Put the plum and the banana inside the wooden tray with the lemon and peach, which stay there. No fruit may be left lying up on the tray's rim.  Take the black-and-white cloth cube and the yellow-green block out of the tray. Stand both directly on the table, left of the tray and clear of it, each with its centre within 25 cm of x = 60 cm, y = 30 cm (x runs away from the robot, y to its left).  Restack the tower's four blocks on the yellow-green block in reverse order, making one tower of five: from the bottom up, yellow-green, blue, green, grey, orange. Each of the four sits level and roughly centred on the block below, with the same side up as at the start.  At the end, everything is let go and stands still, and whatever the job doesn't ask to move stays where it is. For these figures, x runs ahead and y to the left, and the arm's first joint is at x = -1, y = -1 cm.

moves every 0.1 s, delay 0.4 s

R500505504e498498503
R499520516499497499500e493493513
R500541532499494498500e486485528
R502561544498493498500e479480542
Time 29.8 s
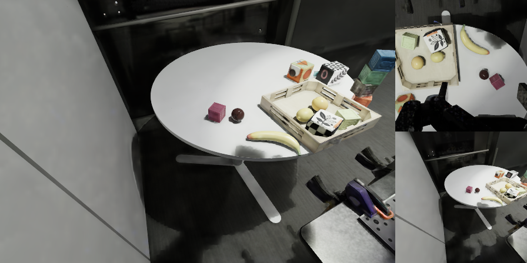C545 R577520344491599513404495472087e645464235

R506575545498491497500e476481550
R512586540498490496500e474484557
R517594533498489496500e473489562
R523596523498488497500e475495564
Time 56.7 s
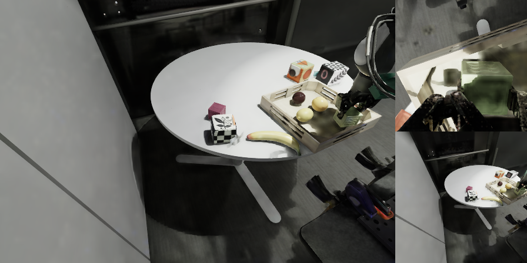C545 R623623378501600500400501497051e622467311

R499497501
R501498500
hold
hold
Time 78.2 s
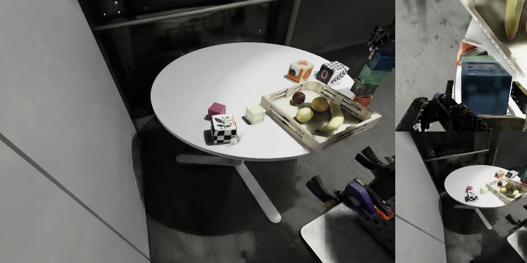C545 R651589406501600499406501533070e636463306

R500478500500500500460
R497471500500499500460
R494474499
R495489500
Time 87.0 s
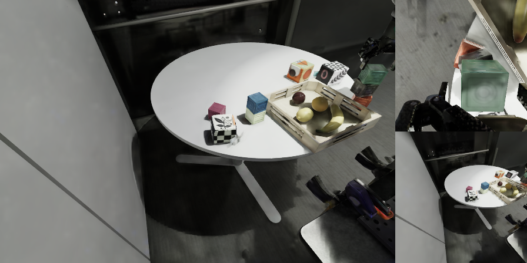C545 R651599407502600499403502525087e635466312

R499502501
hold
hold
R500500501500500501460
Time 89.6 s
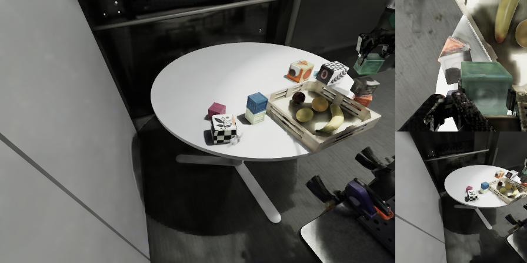C545 R637593410501600499401501516049e631465309

R383505460500480500490e464508496
R413504462500485500490e473506494
R452502477500491500490e484504496
R486500494e495502499
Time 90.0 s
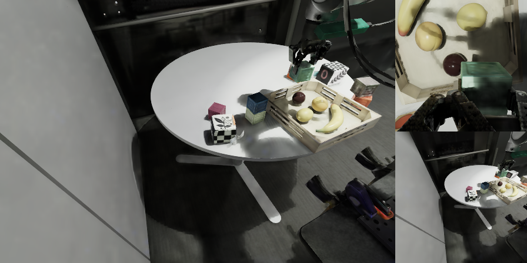C545 R578595406501600500402501479049e616468312

R502499502
R503499501
R499499498
hold
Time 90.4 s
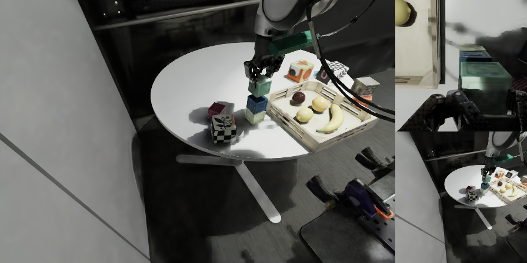C545 R545597392501600500408501460049e605470310

hold
hold
R500504500
R500509500
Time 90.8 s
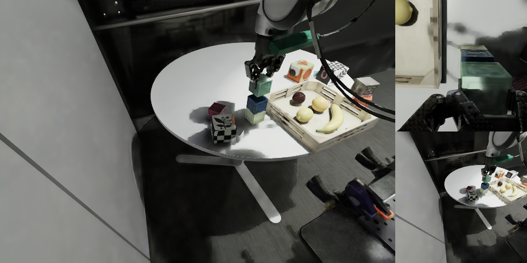C545 R546597393501600500408501460049e605471310

R500511501
R499509501
R499507501
R499508501
R499509501
R499507501
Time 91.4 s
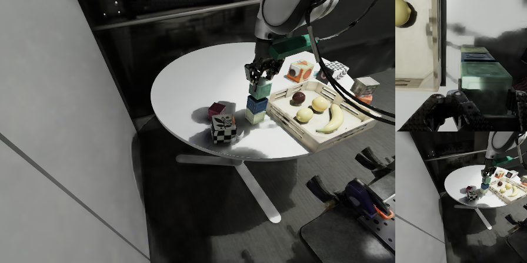C545 R546600393501600500408501460049e604471311

R500503501
R500501501
hold
hold
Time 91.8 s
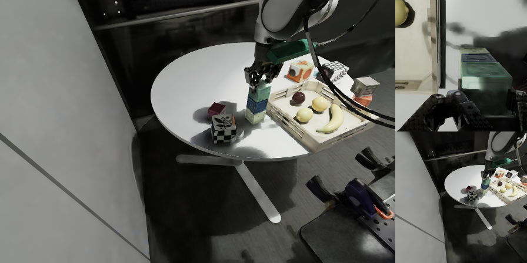C545 R546602393501600499408501461049e604472312

R499500501500500500538
R500500500500500500538
R500500500500500500538
R500499500500500500531
R500489500500500500522
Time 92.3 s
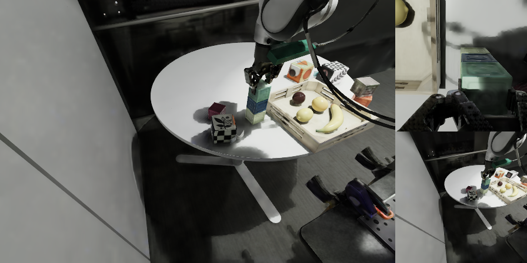C545 R546603393501600500408501461049e603473313

R500479500500500500514
R501468499500500499506
R501465498
R500480498
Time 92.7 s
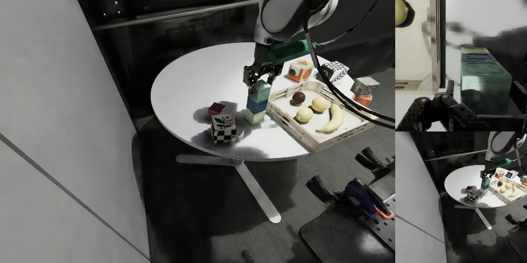C545 R546602393501600500408501461081e604472312

R500495498
R500504499
hold
hold
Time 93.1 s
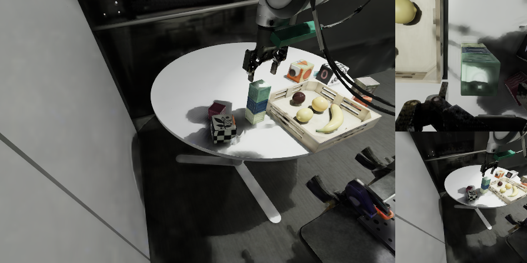C545 R546590393501600500408501460086e606469308

hold
R511501505500501500500e503500502
R541505521500504500500e511499506
R582511539500507501500e523499512
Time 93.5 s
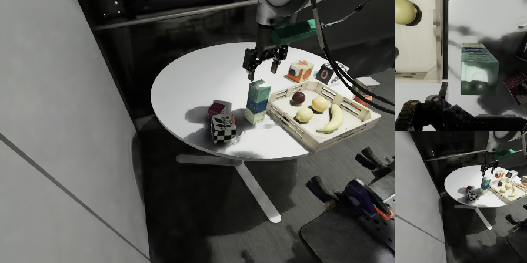C545 R546590393502600500408501460086e606469308

R617515546500510501500e533499515
R635517537500511501500e538499513
R641516522500511501500e540498508
R636515506500511501500e539498504
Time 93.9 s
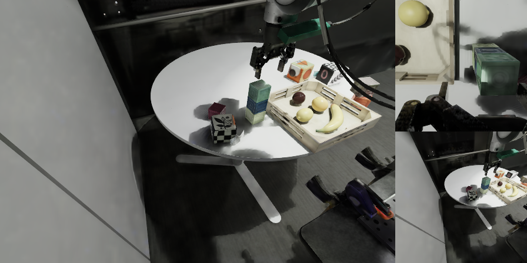C545 R558592399502600500406502465086e610468309

R620513493501510500500e535498500
R590510487501508500500e527498498
R550506489501504501500e515499497
R515501496e505500499
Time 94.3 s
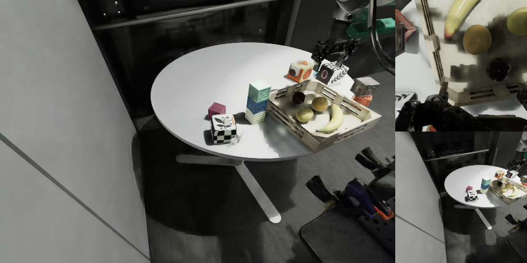C545 R625599411501600499401501485086e627468314

R496500500
R496500500
hold
hold
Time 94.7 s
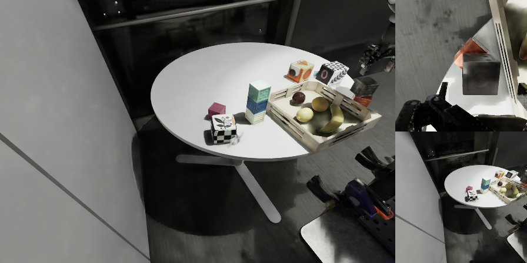C545 R651602407501600500400501493086e636467314

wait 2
R501511500
R501519500
R500522502
R500516503
R499510502
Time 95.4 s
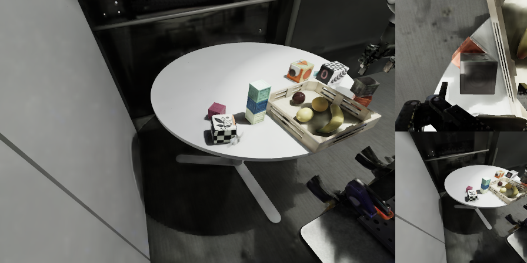C545 R650603407501600500400501493086e636468314

R500510501
R499510501
R500509501
R500508501
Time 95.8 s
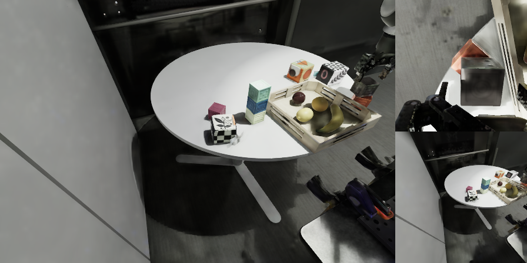C545 R651610407501600500400501493086e636470318

R500508502
R499508502
R499505502
R500502501
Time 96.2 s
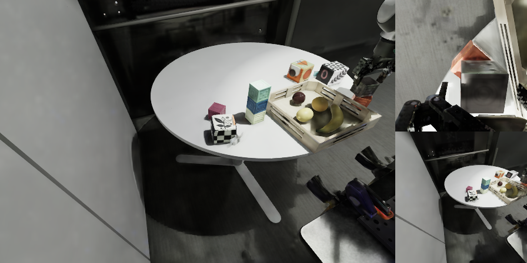C545 R651613407501600500400501493086e636472320

hold
hold
hold
hold
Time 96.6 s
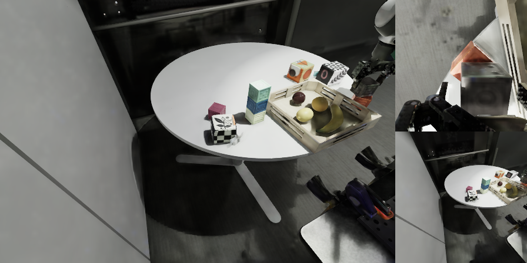C545 R651616407501600500400501493086e636473321

R499501501499500500460
R500501501499500500460
R500501501500500500460
R500500500500500500460
R500500499500500500460
R500500500500500500460
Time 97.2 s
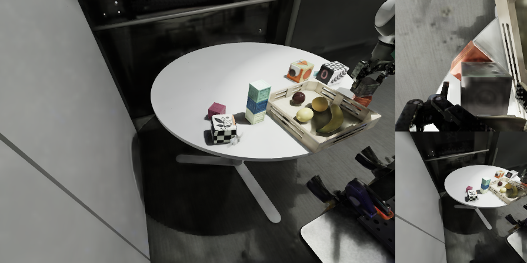C545 R650616407501600499400501492074e637473321

R500489499500500500460
R500478499500500500460
R494462500500500500460
R488456501499499499460
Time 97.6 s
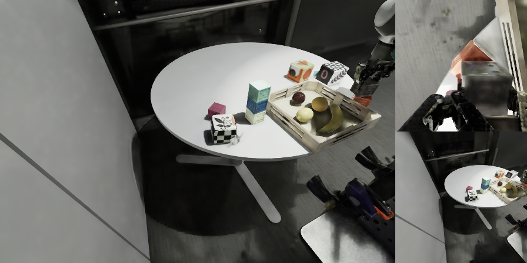C545 R651616407501600500400501492050e637473321

R490474500
R497494500
R505506500
R502502502
